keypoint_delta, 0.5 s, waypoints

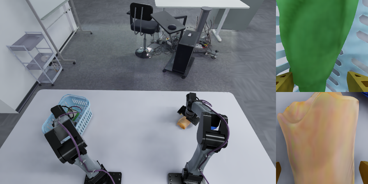R 363 845 458, 20 96 17, 70 -1 -71, 93. L -483 825 395, -42 85 31, 87 48 -15, 59. Camera 874, 0 77 64, 100 0 0

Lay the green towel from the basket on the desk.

R501503499495499500497502502 L506512497531502489530527491
